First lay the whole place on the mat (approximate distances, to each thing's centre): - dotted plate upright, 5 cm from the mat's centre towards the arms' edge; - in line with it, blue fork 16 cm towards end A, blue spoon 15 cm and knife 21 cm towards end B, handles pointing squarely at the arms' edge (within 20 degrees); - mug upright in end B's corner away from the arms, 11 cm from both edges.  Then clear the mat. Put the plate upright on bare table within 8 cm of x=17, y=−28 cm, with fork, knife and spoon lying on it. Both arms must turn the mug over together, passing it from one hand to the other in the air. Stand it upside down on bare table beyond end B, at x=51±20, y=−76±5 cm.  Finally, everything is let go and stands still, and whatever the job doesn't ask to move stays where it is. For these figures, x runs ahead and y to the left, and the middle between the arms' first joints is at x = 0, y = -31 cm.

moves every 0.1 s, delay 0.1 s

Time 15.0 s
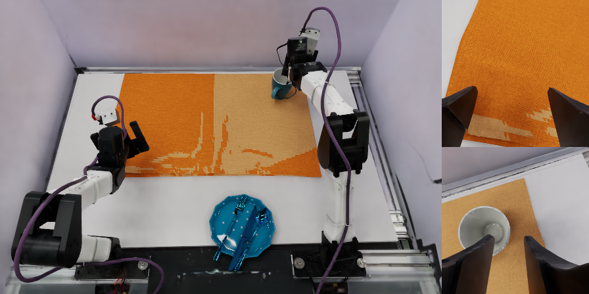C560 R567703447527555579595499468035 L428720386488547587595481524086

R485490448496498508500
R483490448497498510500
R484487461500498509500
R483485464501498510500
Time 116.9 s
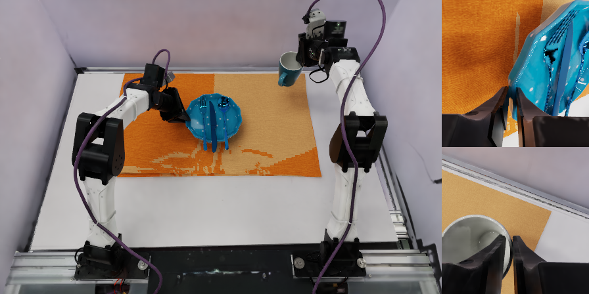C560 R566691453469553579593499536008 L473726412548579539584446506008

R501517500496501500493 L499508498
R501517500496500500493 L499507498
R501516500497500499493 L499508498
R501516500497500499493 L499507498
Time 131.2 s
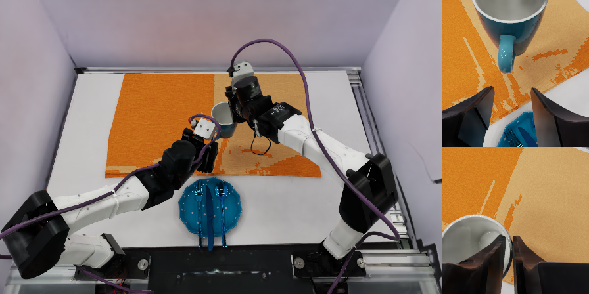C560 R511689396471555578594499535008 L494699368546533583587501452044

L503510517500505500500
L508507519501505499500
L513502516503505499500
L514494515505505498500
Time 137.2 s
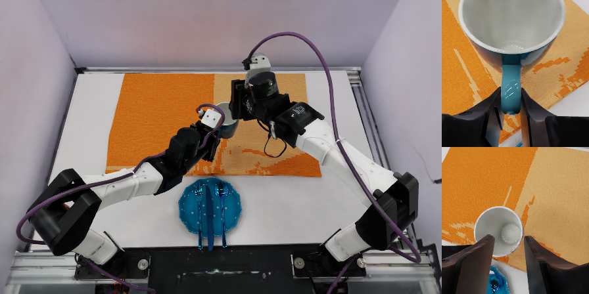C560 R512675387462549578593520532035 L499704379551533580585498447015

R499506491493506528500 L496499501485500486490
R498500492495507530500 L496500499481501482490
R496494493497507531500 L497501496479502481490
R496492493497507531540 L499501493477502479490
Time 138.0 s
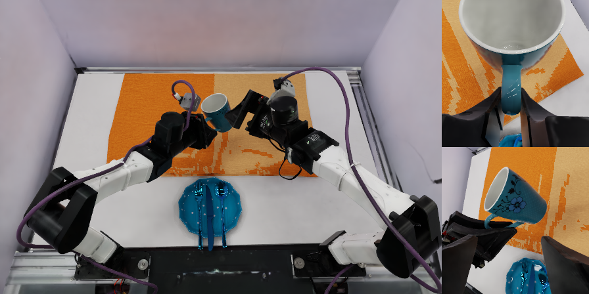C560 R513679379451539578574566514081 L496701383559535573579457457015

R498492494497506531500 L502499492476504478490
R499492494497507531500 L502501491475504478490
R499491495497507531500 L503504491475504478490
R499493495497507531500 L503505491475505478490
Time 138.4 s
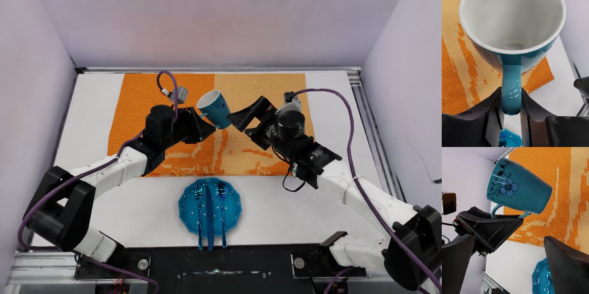C560 R513680376447529580555583506084 L495698384565533568568435466015

R498494494498507531500 L503502492476504477490
R497498495498506531500 L503498493477504477490
R496501497498507531500 L503495493478504476490
R492509506499506525500 L503496493479505477490
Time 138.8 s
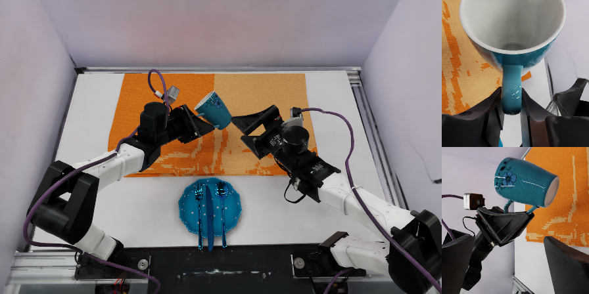C560 R514683373446520582532595498084 L494698385571532562553417482015

R490514512500505520500 L503498493481505480490
R490519517501505514500 L503500492483505483490
R493514513502504510500 L503501490486505488490
R494507511504503508500 L502502490487505489490
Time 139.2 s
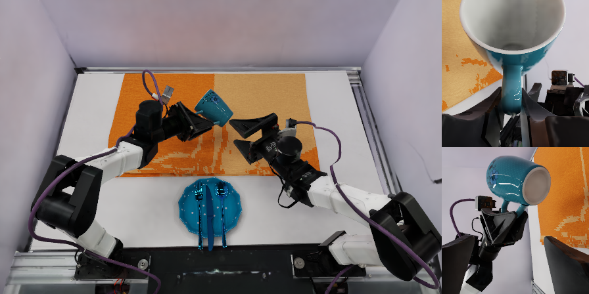C560 R511691376447515583515599492084 L494696386577526558535406495015

R495503510504502506500 L501503491488504490490
R496507509503502504500 L499505492488504490490
R497511508 L499507492489504491490
R498510506 L499509491489504493490
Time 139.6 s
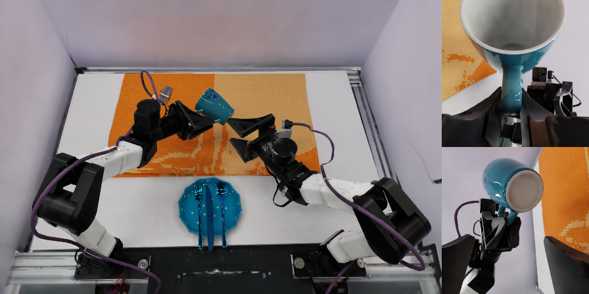C560 R509691378447511584511599494084 L494694387579522557527404500015

R498510506 L499510490489504494490
R499509505 L500512489490504496490
R500507503 L499512491487504492490
R501505502 L497511492484503488490
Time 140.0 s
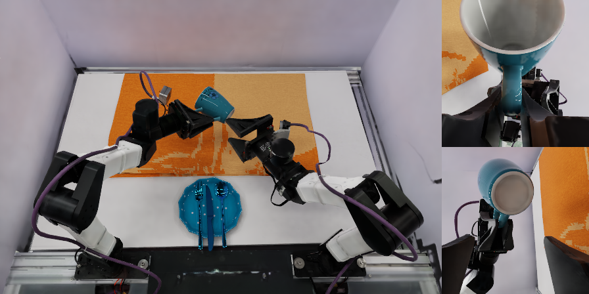C560 R508693379447510584510599495084 L494692387581520555521402504015

R501504502 L496511492482503487490
R501505502 L496511491482503487490
R501506501 L498511489485504491490
R501506501 L499513488489504494490
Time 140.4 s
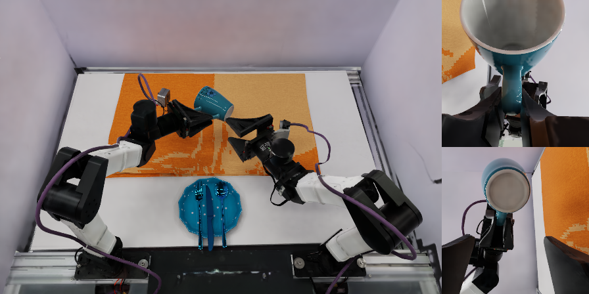C560 R508693380447509584509599496084 L494691388583514554508401514015

R501505500 L499515488491504497490
R500504500 L498517489492504499490
L498518489492503500490
L498519490492503501490
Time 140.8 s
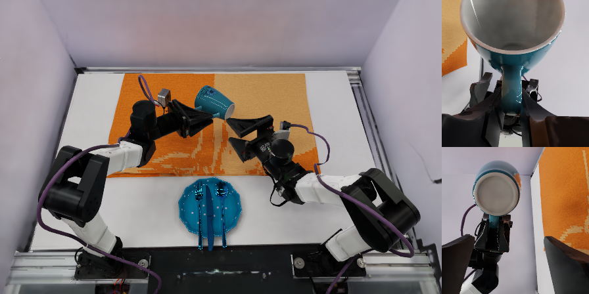C560 R509694380448509585509599495084 L494690388584512553505401516015

L498518491493502501490
L499512494495502501490
L500507497497501501490
L500503499
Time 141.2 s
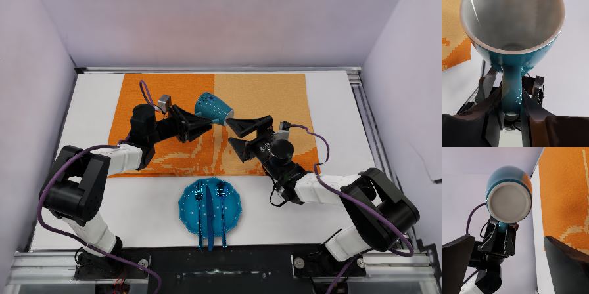C560 R508694380448509585509599495084 L493694385585515551505402520015

L500502499
hold
hold
hold
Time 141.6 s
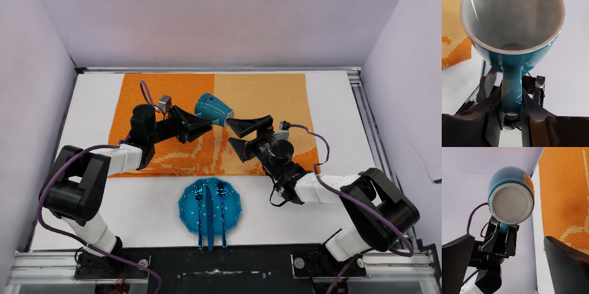C560 R508694380448509585509599495084 L493694385585516550506402521015

hold
hold
hold
hold
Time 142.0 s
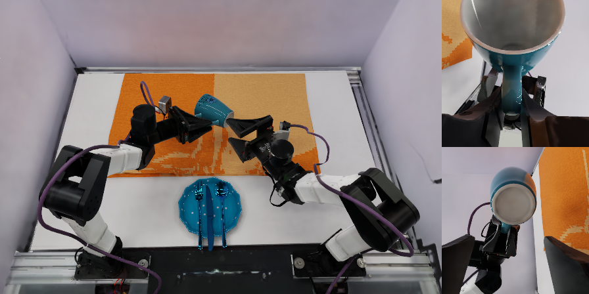C560 R508694380448509585509599495084 L493695385585517550506403522015

L500498500
R502501506501495500500
R503502513501491501500
R498502521501490501500
R493496526503491502500
R485485525505492503500
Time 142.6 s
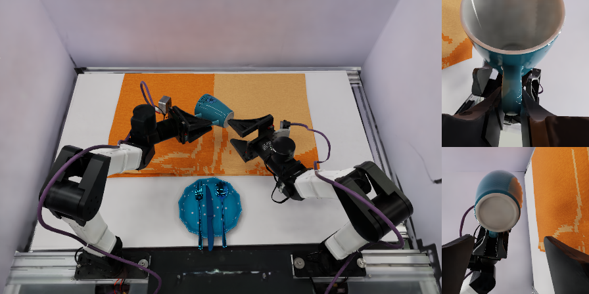C560 R509700385444514582511599491084 L493695385585517550506403523015

R485480521507493503500
R490482518506496503500
R493485517505497502500
R494487515505499501500
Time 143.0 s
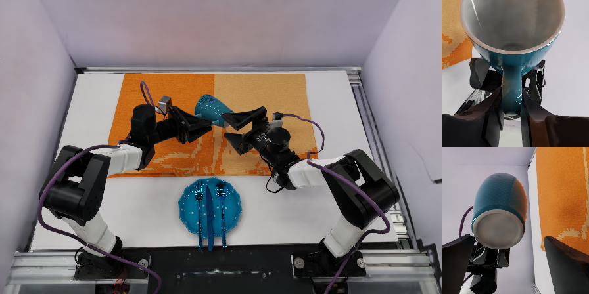C560 R505699388439511579510599493084 L493695385585517550506403523015

R495486515505499501500
R496486515505500501500
R495487515504500501500
R496488514504500501500
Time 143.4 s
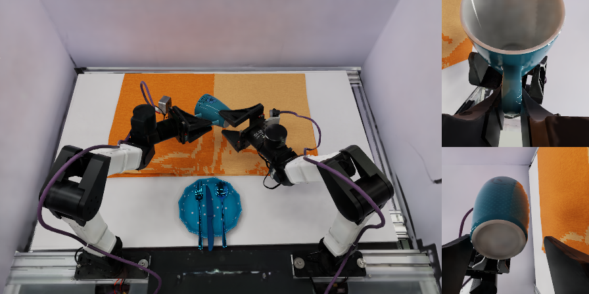C560 R503699391439511578509599494084 L493695385585517550506403523015

R497489511504500501500
R499489508504500501500
R500489507504500500500
R500489507504500500500
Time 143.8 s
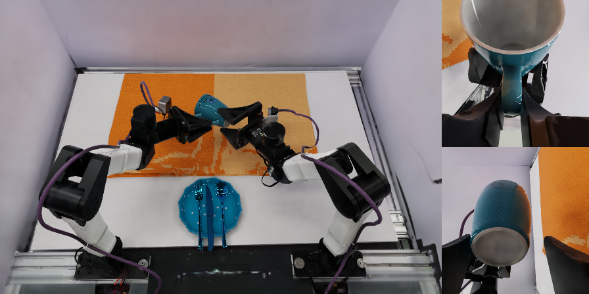C560 R502699392439510578509599494084 L493695385585517550506403523015

R500489507504500500500
R500490506503500500500
R501494504
R502498502
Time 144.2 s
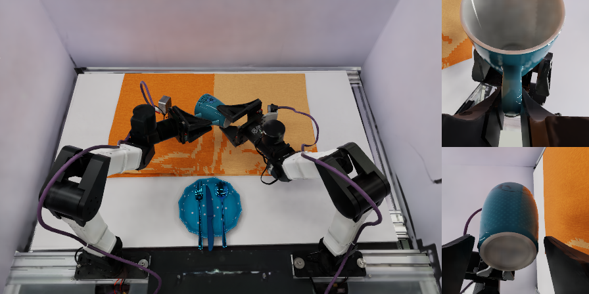C560 R501696394439507579508600497084 L493694385585517550506403522015

R502500501
hold
hold
hold
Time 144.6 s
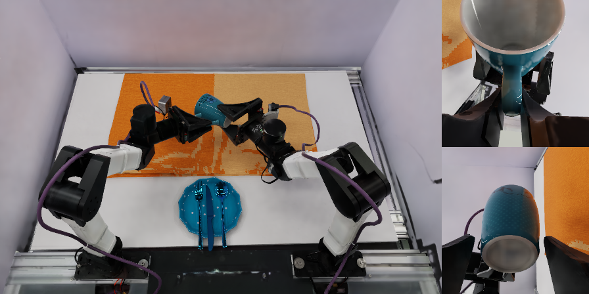C560 R502696394439507579509600498084 L493694385585517550506403522015

R500501500500500500460
R500501500500500500460
R500500500500500500460
R500500500500500500460
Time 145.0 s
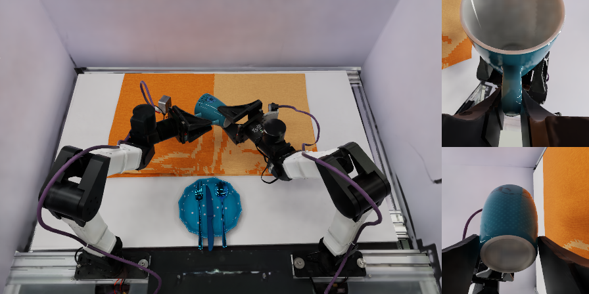C560 R502696394439508579509600497068 L493694385585516550506403522015

R500500500500500500460
R500500500500500500460
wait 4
L500501501500500500529
L500500501500500500529
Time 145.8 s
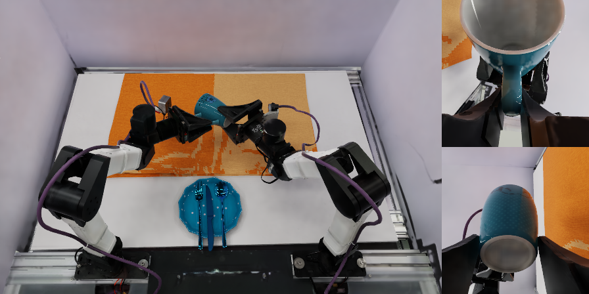C560 R502696394439508579509600497068 L493694385585516550506403522016

L500501500500500500527
R500493500502500502490 L500505500
R500491500503500503490 L500506500
R500491500503500503490 L500506500
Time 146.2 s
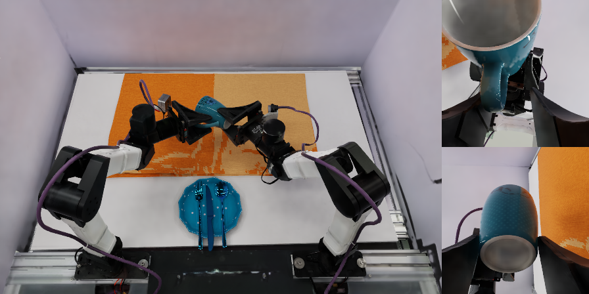C560 R502698394439511578511599495068 L493693385585514551505402519043

R500492500502500503490 L500506500
R500492500502500502490 L493504496
R500492500502500502490 L486503492
R500492500502500502490 L474501484
R500493500 L465499477497501501500
R500494500 L471501478497502501500
R506496497 L472500476496503501500
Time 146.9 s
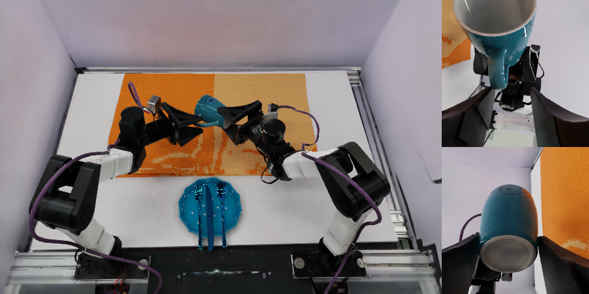C560 R502697394439509578510599497068 L484689382583513554504402517043

R512497493 L472502474495504501500
R512497493 L477507476493505501500
R522495486 L478504478494504501500
R529490480 L482504479493505500500
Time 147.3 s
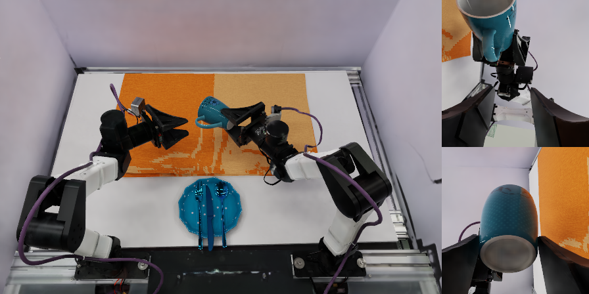C560 R505699393439510579510599495068 L476686378583512555504401515043

R527489480 L487509481492505500500
R531489482501499500490 L491510486492504500500
R532491485500498498490 L498513489492504500500
R539497482498497495490 L501514491492504500500
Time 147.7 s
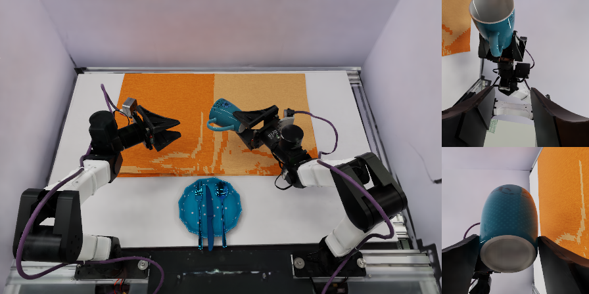C560 R516696389440508580509600496068 L472684375584512553504401516043

R530502485497497494490 L501514493493503500500
R529509488493496490490 L500513494494502500500
R529517491489494486490 L500512494494502500500
R534522492486494483490 L500511495494502500500
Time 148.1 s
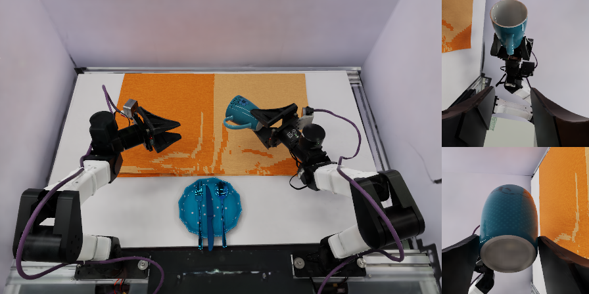C560 R527693387440511579514599496068 L472686373584513552505402518043

R541519497485495481490 L500507497496501500500
R539515499485494479490 L500504499
R527514496486492482490 L500503500
R528518494484492481490
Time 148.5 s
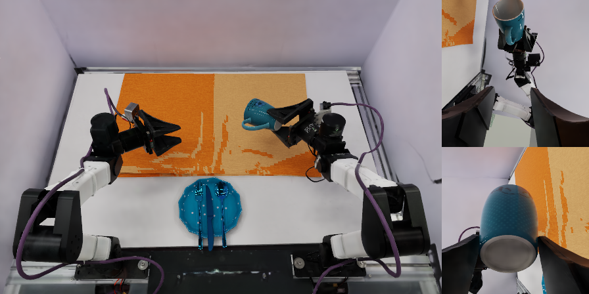C560 R541694391445526579527595488068 L472687372585515551505402521043

R530522491482491481490
R525521490483492484490
R530522492482492483490
R530527490479492482490
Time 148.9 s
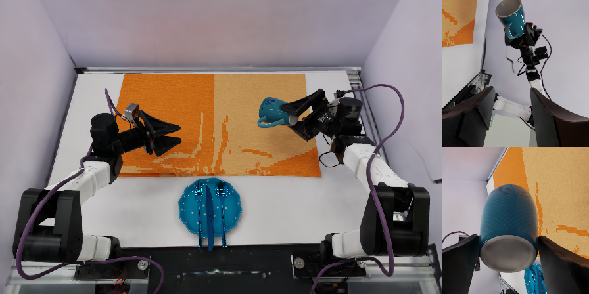C560 R553694394450541576545587482068 L472687372585515551505402521043

R523526488480492485490
R529524488480493484490
R531524486479493482490
R526522486481494485490
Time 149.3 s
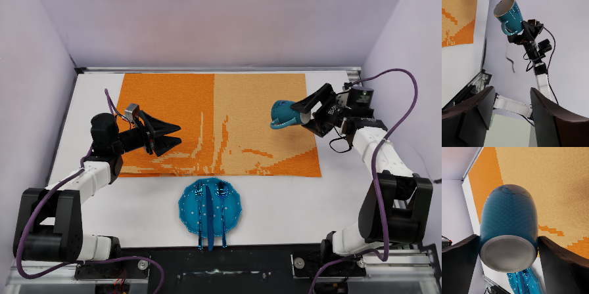C560 R561697396454555570557578476068 L472688372585515550505402522043

R532522487480495483490
R534524484479495482490
R527522484480495485490
R532521485479495484490
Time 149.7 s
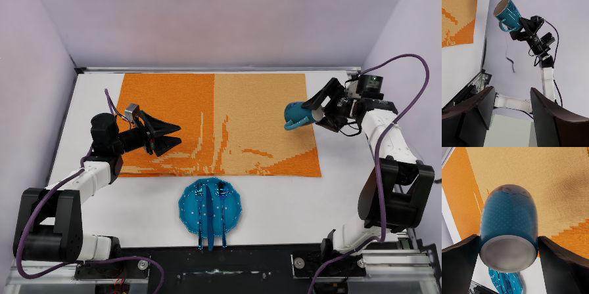C560 R572699400464568564570565470068 L472688372585515550505402522043

R534521482478495483490
R528518482479495486490
R533519482479496484490
R535520479477496483490
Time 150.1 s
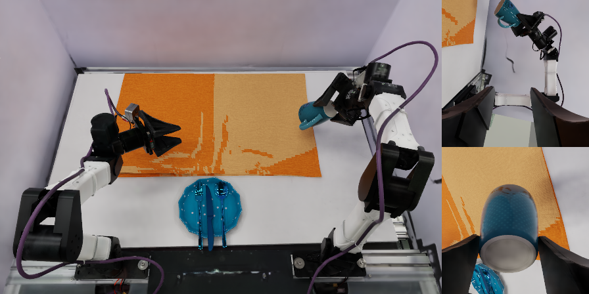C560 R583701403475578557580550466068 L472688372585515550505402522043

R529518479478496486490
R533518480478496485490
R536518478477496484490
R530516477478496486490
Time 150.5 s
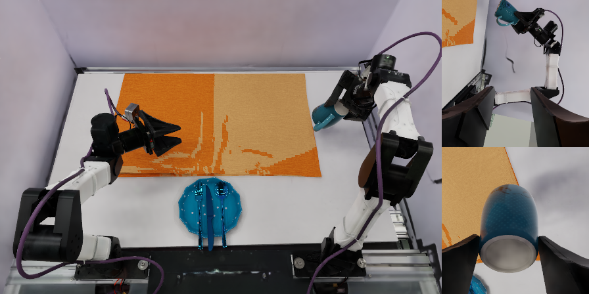C560 R595703405490587549587531462068 L472688372585515551505402521043

R533520478478496485490
R534524476476496485490
R532524476477496486490
R525530476479497489490
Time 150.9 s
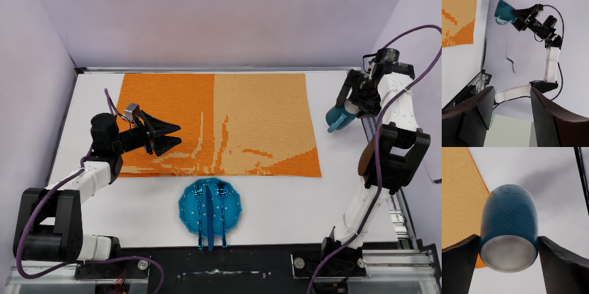C560 R606707409502591541591515462068 L472688372585515551505402521043

R516534472481497492490
R509533472483498495490
R506533474484498496490
R503529475485498498490
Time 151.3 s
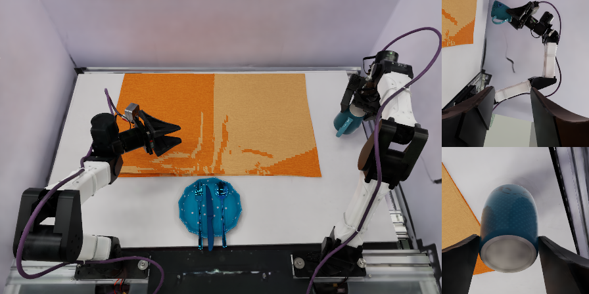C560 R611713408509593536592506461068 L472688372585515551505402521043

R501527476486498499490
R500525476487498500490
R499525475488498500490
R498524475488498500490
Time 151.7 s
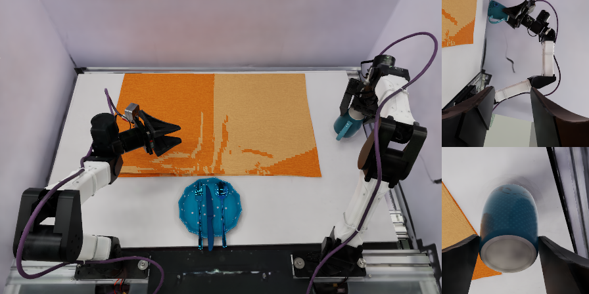C560 R612716408510593535592505462068 L472688372585515551505402521043

R498524475487499500490
R497520476488499500490
R497520477488499500490
R497520475488499501490
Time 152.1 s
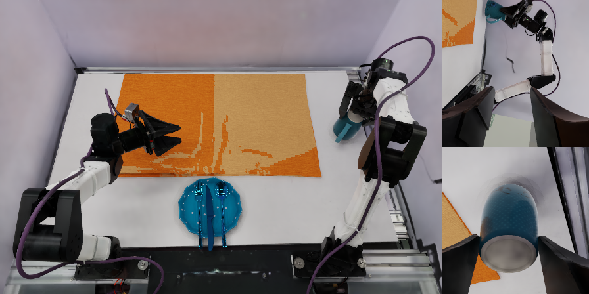C560 R613720408510593535592504462068 L472688373585515551505402521043

R496518474487499501490
R496515475487499501490
R496514475487499501490
R496514475487499501490
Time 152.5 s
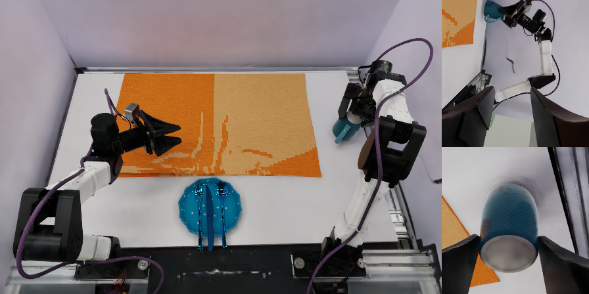C560 R613721408510593535592504462068 L472688373585515551505402521043

R496514475487499501490
R496513475488499501490
R496511476489499501490
R495508479490499501490
R496503485493499501490
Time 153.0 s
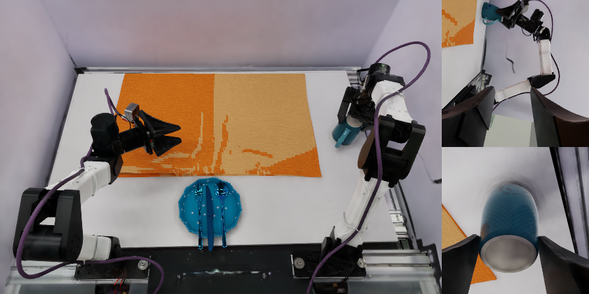C560 R612724404511595529593501462068 L472688373585515551505402521043

R497501489495499501490
R497501493497500501490
R497500496
R498500498
